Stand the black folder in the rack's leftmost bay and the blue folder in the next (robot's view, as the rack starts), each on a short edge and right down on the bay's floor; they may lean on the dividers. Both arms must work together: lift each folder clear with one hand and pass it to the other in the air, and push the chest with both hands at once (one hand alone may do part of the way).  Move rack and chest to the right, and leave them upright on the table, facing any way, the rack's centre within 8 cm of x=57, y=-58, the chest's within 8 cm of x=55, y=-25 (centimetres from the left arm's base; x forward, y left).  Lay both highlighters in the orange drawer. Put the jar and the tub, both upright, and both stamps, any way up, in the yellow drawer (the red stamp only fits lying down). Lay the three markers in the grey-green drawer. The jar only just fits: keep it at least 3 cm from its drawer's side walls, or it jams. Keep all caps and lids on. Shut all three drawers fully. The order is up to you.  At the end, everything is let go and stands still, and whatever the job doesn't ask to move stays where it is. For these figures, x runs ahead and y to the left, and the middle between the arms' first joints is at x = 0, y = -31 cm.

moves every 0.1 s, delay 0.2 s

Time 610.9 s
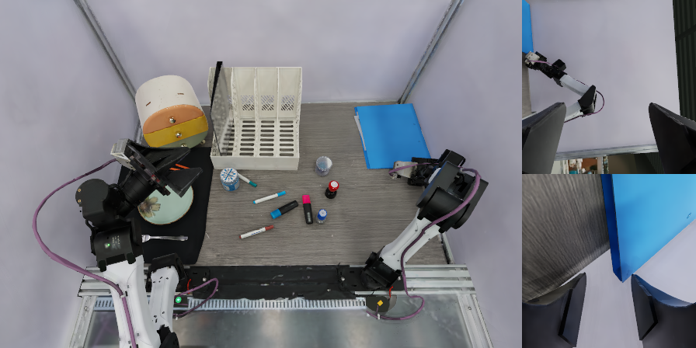C560 R650739392515575564509435575048 L457630340567492574495400493087

R494500499498500505500
R495500499499500505500
R495500498499500505500
R495500499500500504500
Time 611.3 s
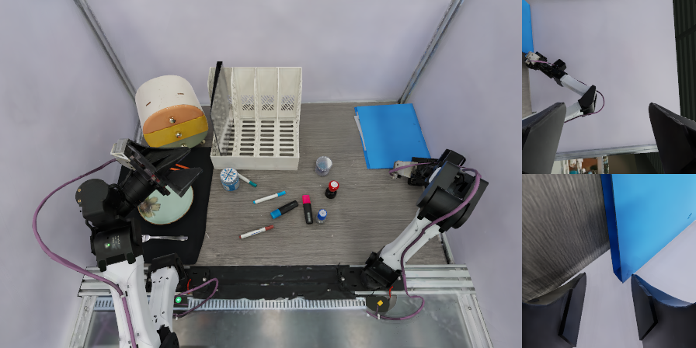C560 R650739392515576563509435576048 L457630340567492574495400493087

R494500500500500503500
R495500500
R496500499
R497500499
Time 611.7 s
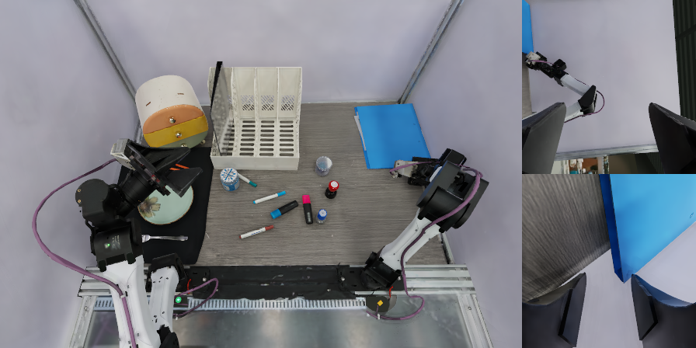C560 R650739392514577563511436576048 L457629340567491574495400493087

R497500499
R497500499
R497500499
R497500499
R497500499
R497500499
R497500499
R498500499
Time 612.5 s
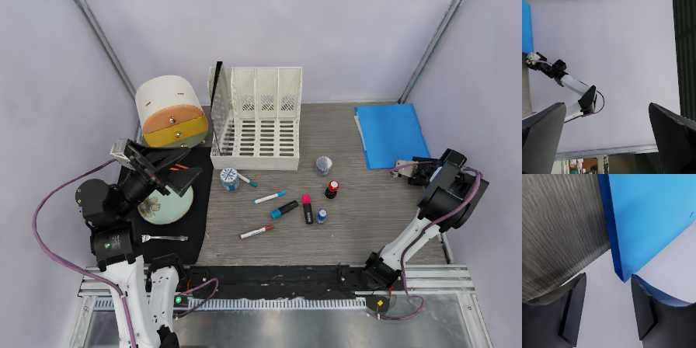C560 R650739392513577563512436576048 L457629340567491574495400493087

R498500499
hold
hold
hold
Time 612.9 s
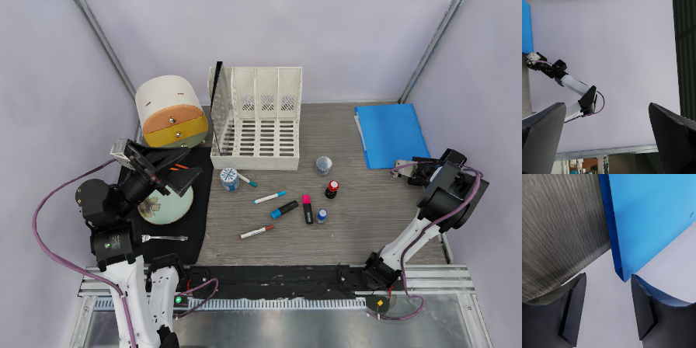C560 R650739392513577563512436576048 L457629340567491574495400493087

R499502507
R498503515499500500500
R498502519
R498503523
R499503526
R500503527
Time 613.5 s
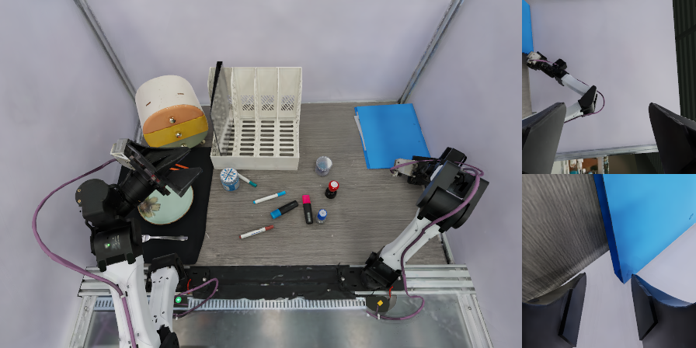C560 R649739393512578562514437577048 L457629340567491574495400493087

R500504527
R500504527502499498500
R500504526502498498500
R500504527502498497500
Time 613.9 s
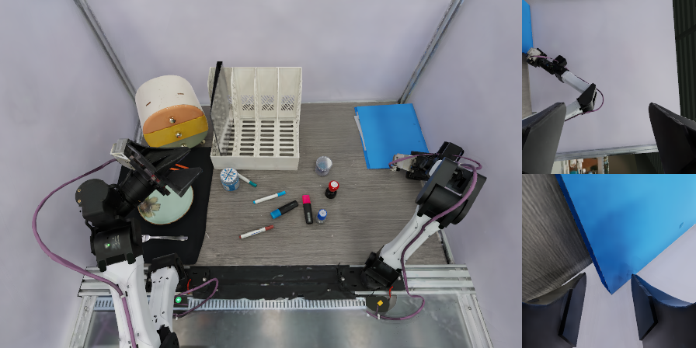C560 R649738397512578561515438577048 L457629340567491574495400493087

R500504528502498497500
R499504529501498497500
R499504529502499498500
R499503530503500498500
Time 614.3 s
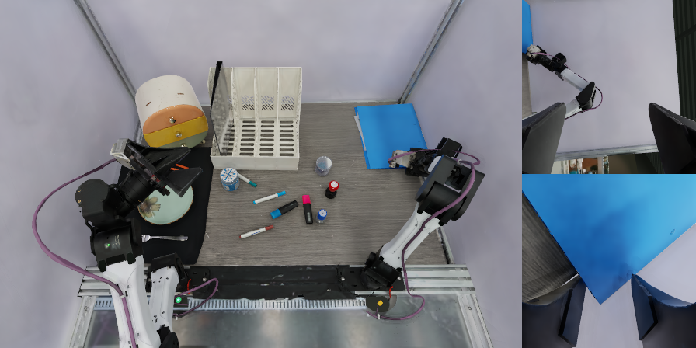C560 R650739401511578562515437577048 L457629340567491574495400493087

R503493534510499497500
R508482537516499496500
R508477536522498495500
R506474536528498494500
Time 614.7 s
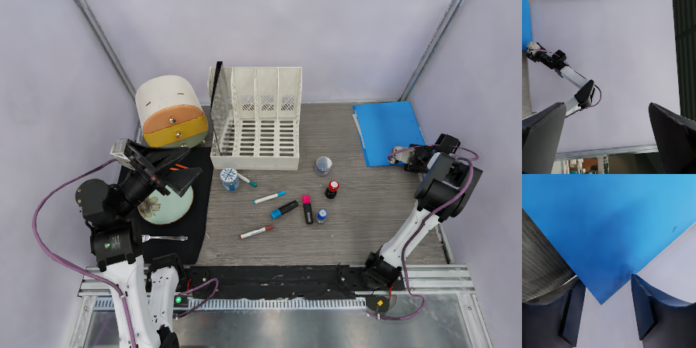C560 R650739405512578562516437576048 L457629340567491574495400493087

R505477530532498492500
R504481523533499491500
R504477518535499490495
R502474515535498490495
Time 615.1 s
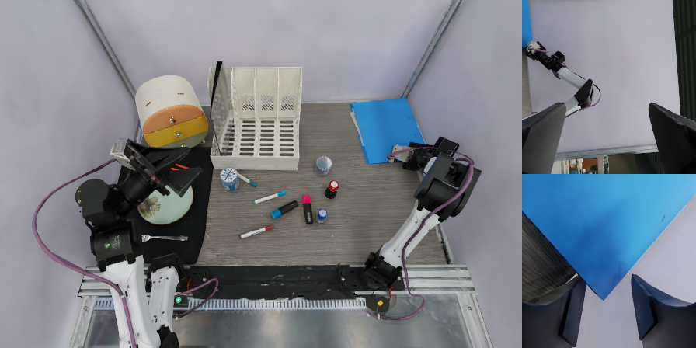C560 R650737409513566574515425564048 L457629340567491574495400493087

R501474512534498490490
R500473511534498489494
R499479510528498489484
R499482511524498489488
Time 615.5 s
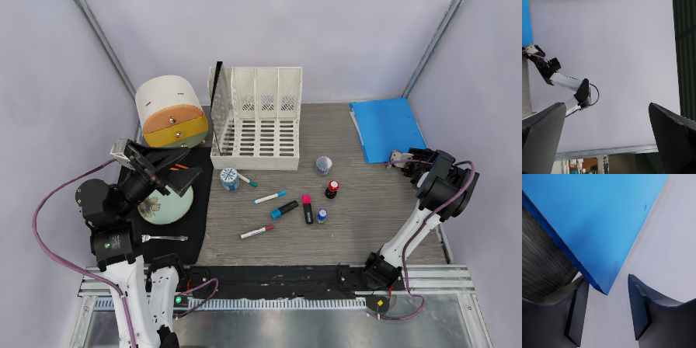C560 R650736408517546587512411545039 L457629340567491574495400493087

R499483512517498491491
R500479513514498492500
R500480514511498493500
R502481512510499493500
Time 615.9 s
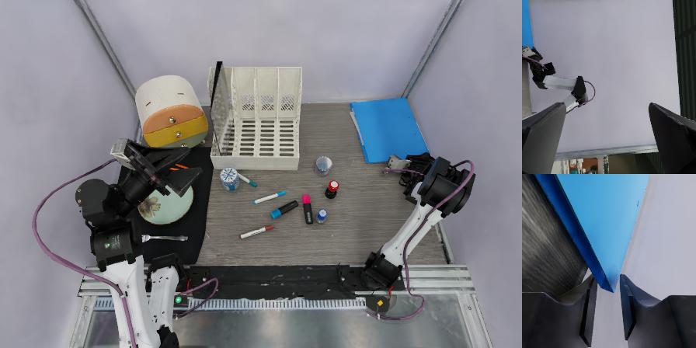C560 R649737407518533593508406532024 L457629340567491574495400493087

R504482511509500493500
R504482511509501493500
R505482509508502493500
R506483508507502494500
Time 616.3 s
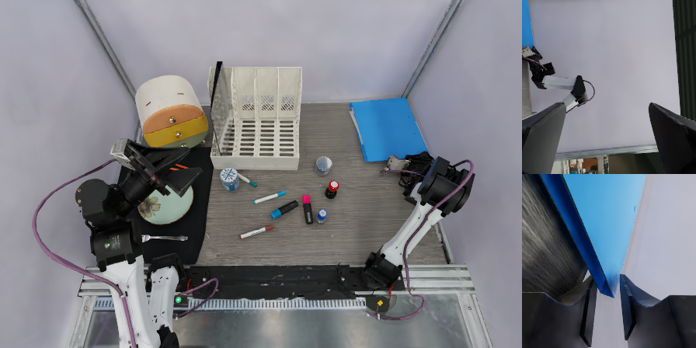C560 R648736408516530594507405529024 L457629340567491574495400493088

R508484506505502495500
R510485503505503495500
R510486502504503496500
R509486501504503496500
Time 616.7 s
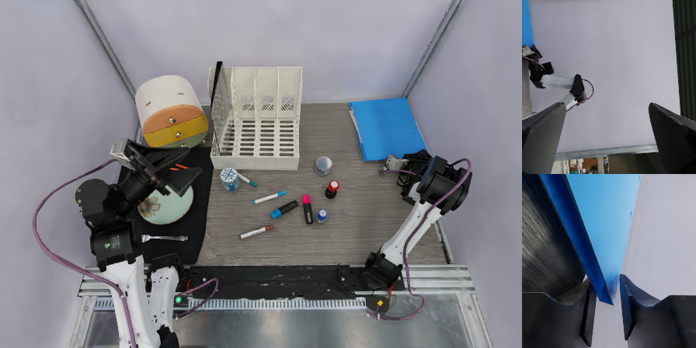C560 R647736410515527595505404527024 L457629340567491574495400493088

R509486501504503496500
R508486501504502496500
R508487502503502496500
R507487502503502496500
R507487502503501496500
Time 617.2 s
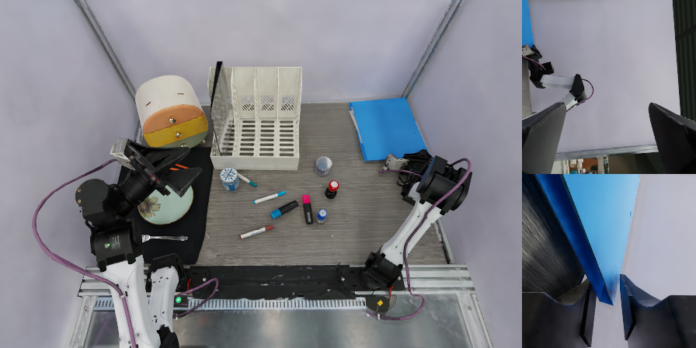C560 R647736410516527595506404526024 L457629340567491574495400493088

R504489501503500497500
R502491500502500497500
R501493500
R500494500
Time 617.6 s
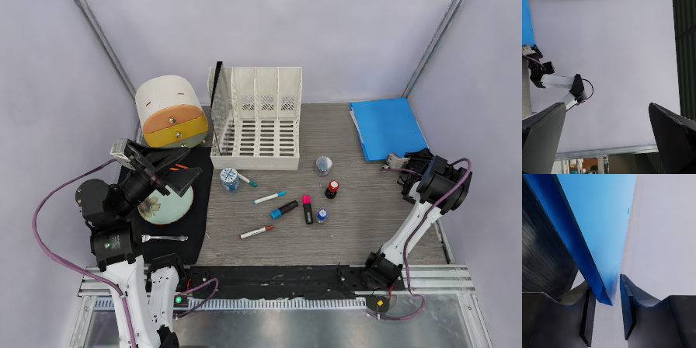C560 R649734411518525595504403525025 L457629340567491574495400493088

R500496499
R500497499
R499497499
R499497500
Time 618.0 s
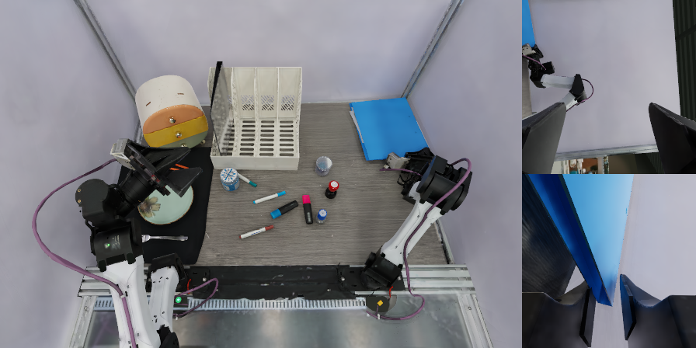C560 R649733411519524595502403524025 L457629340567491574495400493088

R499498499
R499498499
R499498499
R499498499
R500498499
R500498499
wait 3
R499503499
R499503499
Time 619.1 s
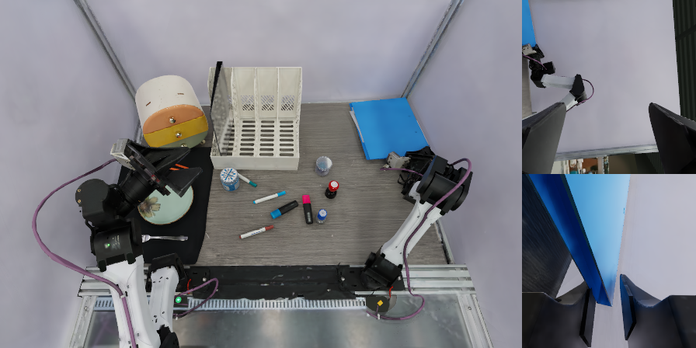C560 R649732411519523595502403523025 L457629340567491574495400493088

R499503499
R499503499500500501475
R499502499500500501475
R499503499499500501480
R499507499498500502481
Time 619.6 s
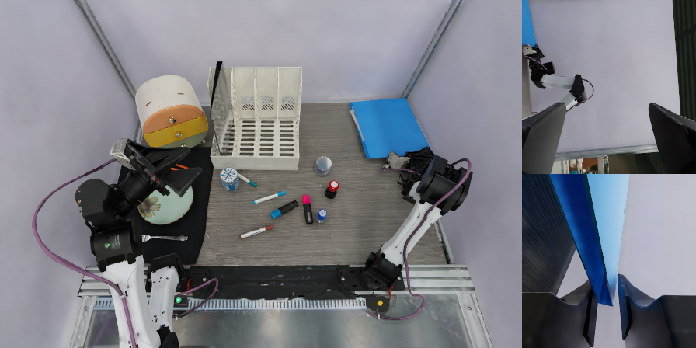C560 R649731411519522596501403522020 L457629340567491574495400493088

R499508499498500502481
R496491491502499505490
R493475482506498507490
R489466475506497509490
R491463473506497510490
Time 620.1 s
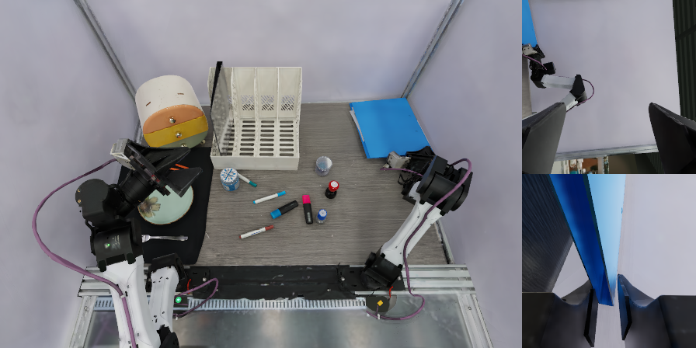C560 R648730410519521596501402521019 L457629340567491574495400493088

R492459476506497509483
R490451480508495507483
R485431488510490504483
R482417493512485502490
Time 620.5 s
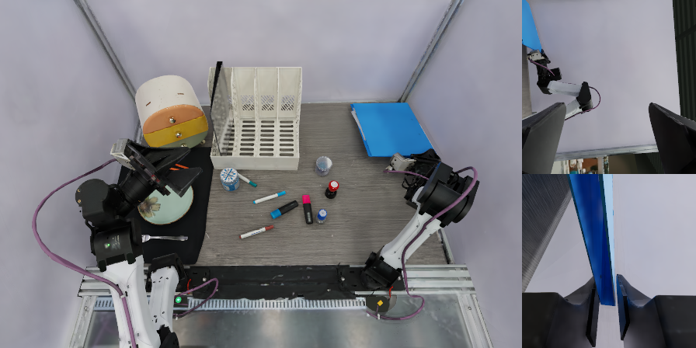C560 R645720401516520597509402519017 L457629340567491574495400493088

R472411497510479503490
R463413499508474504490
R453413504505469505490
R447411507504466506490
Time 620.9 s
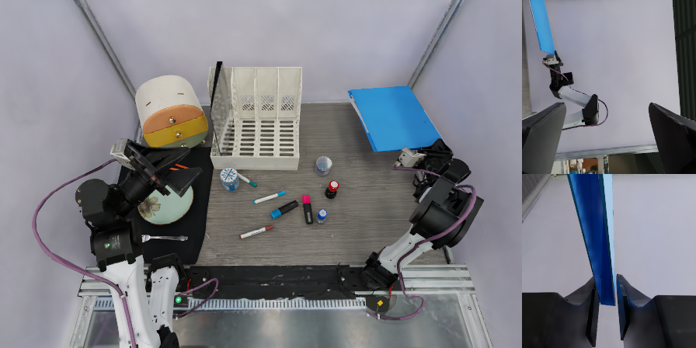C560 R639697398505511599508401510017 L457629340567491574495400493088

R447414504502467506490 L500506507498498501500
R447419500501468506490 L499511514495496503500
R444430494500470505490 L500514516494496504500
R441438490499472504490 L500514516494496504500
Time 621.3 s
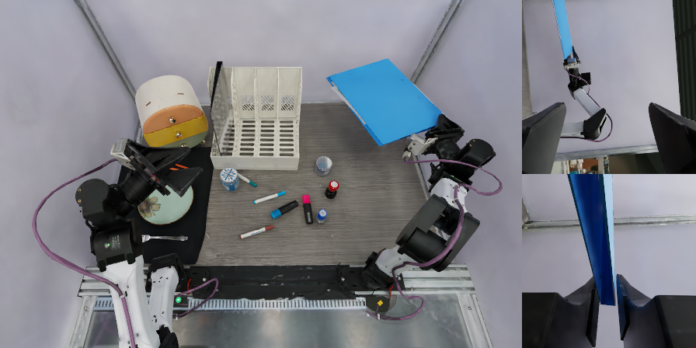C560 R626668399477503597506400504017 L457630340567492574496400493088

R438459489497478505490 L501513513495498503500
R438474489495483506490 L503510509496499502500
R436484486495486505490 L504507505497501501500
R435487484495487504490 L504504501
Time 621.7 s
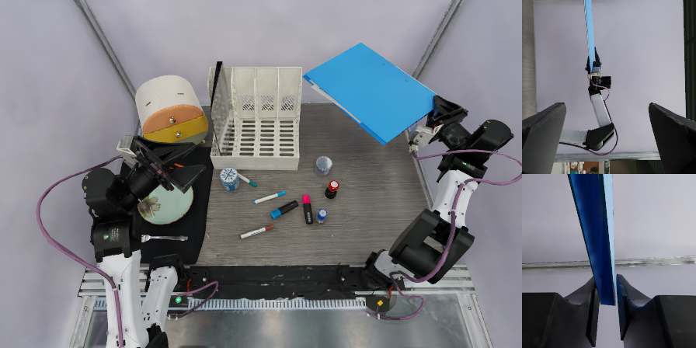C560 R610649396454500589505400503017 L458633344566498575499400498088

R433488482497488503490 L502502499
R432491481497489503490 L501501498
R433490481497490503490 L500501498
R436486482498491503490 L500501498
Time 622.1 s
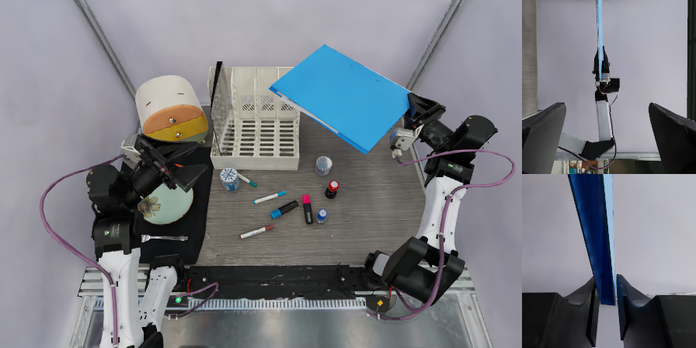C560 R587641390440500580504400502017 L459634346567499574499400500088

R438487484498491503490 L501501498
R438490486498491503490 L501501498
R444495490497491503490 L501501498
R451499493496491502490 L500500498
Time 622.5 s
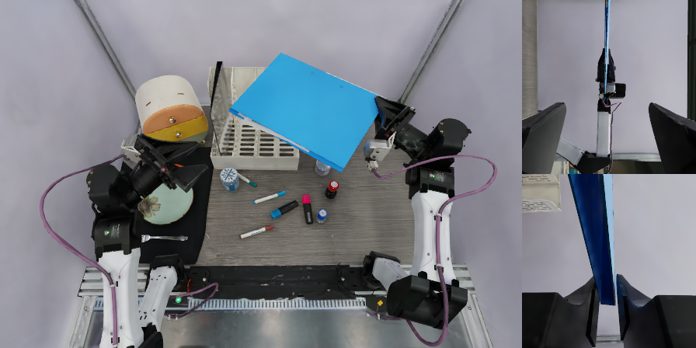C560 R562635381428498569503400500017 L459634346567500574499400500088

R474501501496496502490
R492501507497501502490
R503498510498504502490
R505497511499504502490
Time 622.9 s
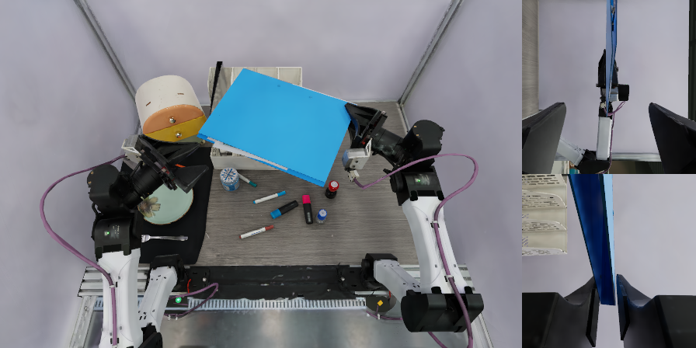C560 R546635376419498558504400502017 L459635345567500574499400501088

R504497510499503501490
R504497509499503501490
R503497508
R502496507
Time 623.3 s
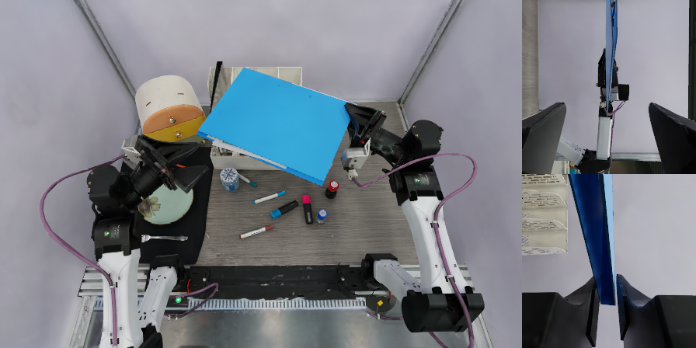C560 R546635377420498560504400503017 L459635345567500574499400501088

R501494503
R500492500
R499493498
R499496498
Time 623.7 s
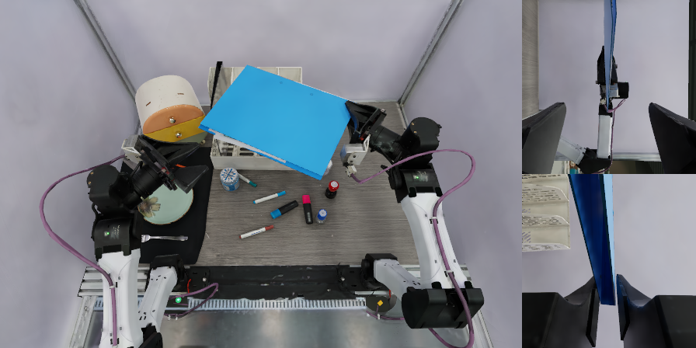C560 R547636379421499562505400505017 L459635345567500574499400501088

R499499499
hold
hold
L500500512497493501500
